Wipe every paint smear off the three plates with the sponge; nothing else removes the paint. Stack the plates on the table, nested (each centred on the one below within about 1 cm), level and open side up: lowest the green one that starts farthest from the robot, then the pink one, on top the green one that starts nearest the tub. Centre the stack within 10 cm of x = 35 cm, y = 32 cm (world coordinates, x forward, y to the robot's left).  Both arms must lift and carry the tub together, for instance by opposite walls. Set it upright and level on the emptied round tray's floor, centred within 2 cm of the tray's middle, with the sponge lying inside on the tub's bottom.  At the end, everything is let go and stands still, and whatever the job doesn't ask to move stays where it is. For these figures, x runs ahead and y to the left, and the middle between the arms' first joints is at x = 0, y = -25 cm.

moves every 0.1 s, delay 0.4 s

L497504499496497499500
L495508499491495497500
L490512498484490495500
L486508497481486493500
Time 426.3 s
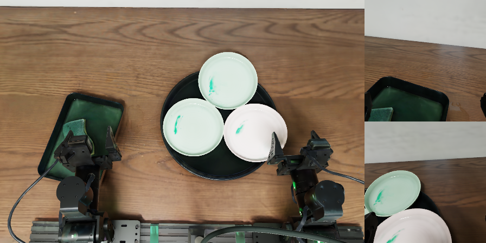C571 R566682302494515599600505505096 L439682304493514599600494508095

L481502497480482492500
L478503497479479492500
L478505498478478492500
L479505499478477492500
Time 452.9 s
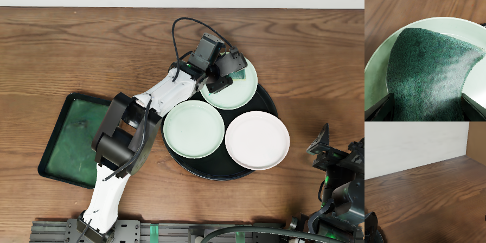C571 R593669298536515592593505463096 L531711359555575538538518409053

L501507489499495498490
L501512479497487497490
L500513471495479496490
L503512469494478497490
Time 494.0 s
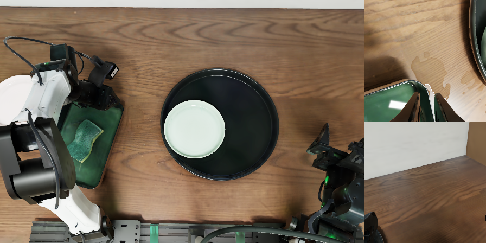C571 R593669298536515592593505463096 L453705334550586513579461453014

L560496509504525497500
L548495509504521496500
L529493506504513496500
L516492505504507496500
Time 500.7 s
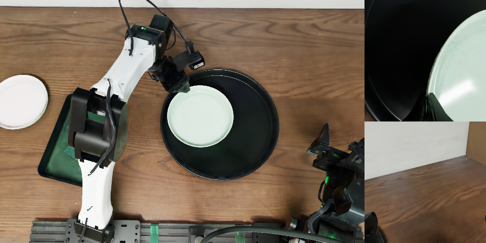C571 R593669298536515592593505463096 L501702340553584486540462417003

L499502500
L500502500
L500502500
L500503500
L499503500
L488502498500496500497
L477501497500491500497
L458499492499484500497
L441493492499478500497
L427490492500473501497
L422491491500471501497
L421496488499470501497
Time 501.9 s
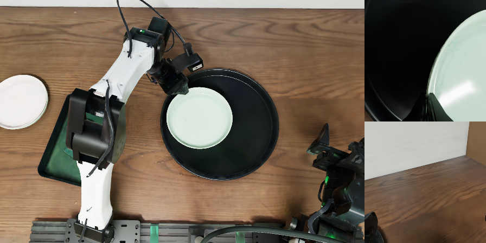C571 R593669298536515592593505463096 L499703339553584488543461419003

L421499487498469500497
L422502486498469500497
L423503485499470500497
L423503485499470501497
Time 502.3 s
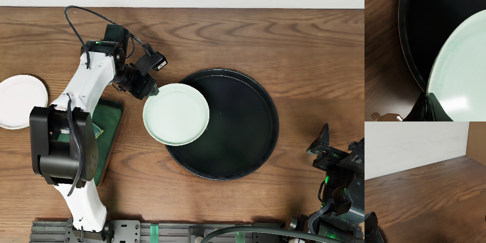C571 R593669298536515592593505463096 L476700338554584504564462434003

L424503485499471500497
L424504485499471500497
L424504484499470500497
L424504484498470500497
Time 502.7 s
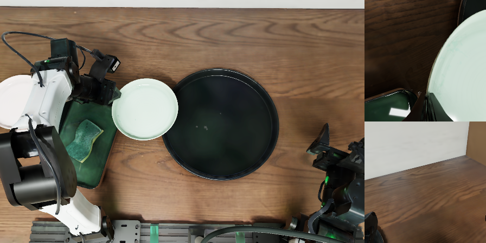C571 R593669298536515592593505463096 L449699335549584522583462460003

L425504484498470500497
L424503486499470500497
L422503489500470500497
L421505491500470500497
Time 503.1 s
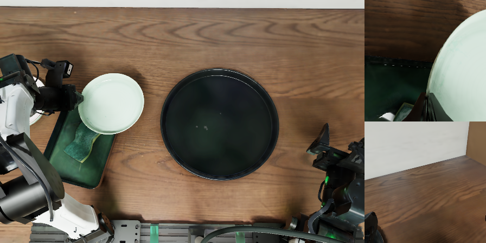C571 R593669298536515592593505463096 L422699332539584537592462490003

L422510489498471499497
L427514489498472498497
L429516490498472499497
L434519490498473499497
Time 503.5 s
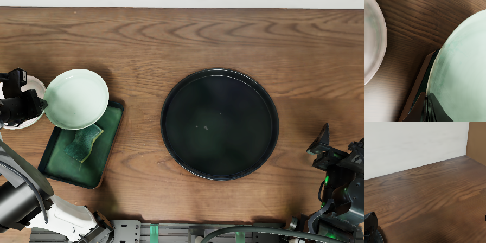C571 R593669298536515592593505463096 L397697328524584549591463520003

L438522489498474498497
L443525489498476498497
L447526488498477498497
L463527490498483498497
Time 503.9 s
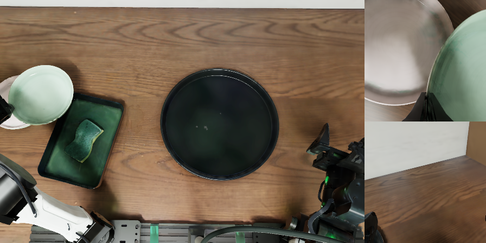C571 R593669298536515592593505463096 L374699326508584554581463545003

L477527492498489498497
L488526494498494498497
L492526495499496499497
L494527494499497499497
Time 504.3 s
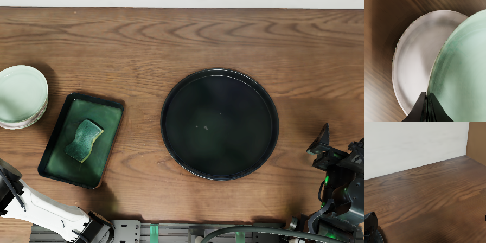C571 R593669298536515592593505463096 L357705324496584554569463563003

L498530492498497498497
L502531489496498496497
L503528488496498496497
L502523489496498496497
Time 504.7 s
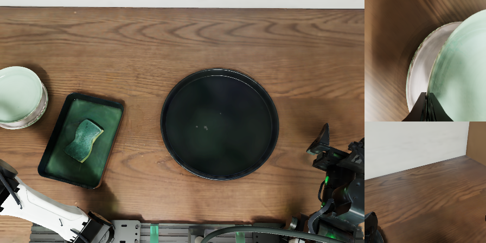C571 R593669298536515592593505463096 L352708325492583555566463566003

L502521489497498497497
L502520489497498497497
L502521489497498497497
L501517491497498497497
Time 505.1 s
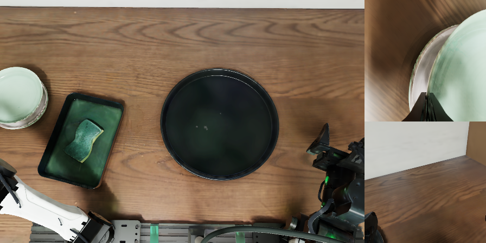C571 R593669298536515592593505463096 L352711325492583555565463566003

L500511494
L500504498
hold
hold
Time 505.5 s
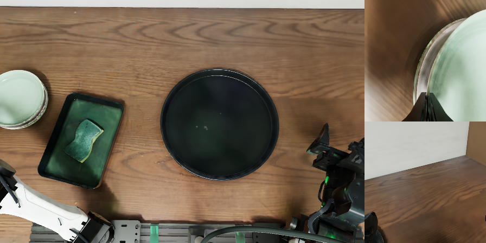C571 R593669298536515592593505463096 L352714323493584553564463567003

hold
hold
R492502500498500501460 L500500499500500500514
R483504500497499502460 L500500499500500500511
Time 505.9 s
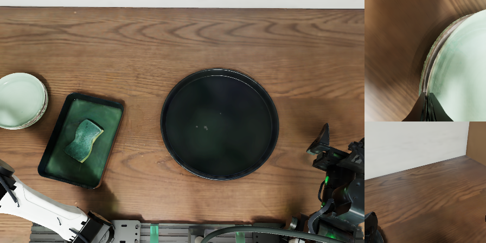C571 R593669298536515592593505463096 L352716323493585553563463568003

R479502499497500502482 L500499500500500500508
R483495496499504501500 L500498501
R487492495499507502500 L495490505
R490490495500509502500 L490482508
R490492495499510503500 L488471508
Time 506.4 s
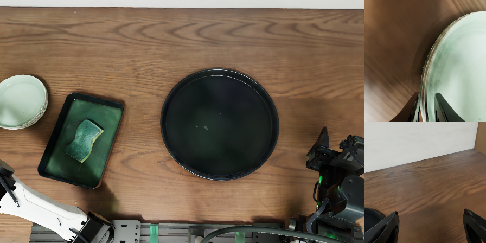C571 R588673299530521593595504468057 L352716322493585552563463568014

R489496496497510503500 L486462507502501503500
R485496496497510504500 L501460501501508505500
R482495497498510505500 L513458498500515507500
R478494498499509506500 L528461497500524510500
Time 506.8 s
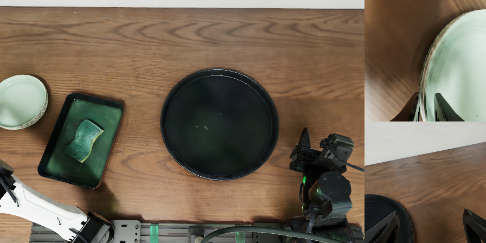C571 R577674299525526593596504473056 L352715322495586551562462569014

R476494499500509507500 L537461499502531513500
R472493500500509508500 L547469497502536513500
R467494501500508509500 L555479497500539511500
R459495503499507512500 L558484498500540510500
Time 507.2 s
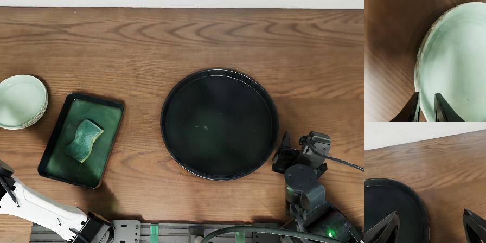C571 R567678299523537590597502475056 L355710320501588547565464567014

R452496503498506513500 L557483498500540511500
R442499503496505515500 L555482497501540511500
R435502503495504515500 L554483496501540511500
R428506503492502516500 L550485495500537511500
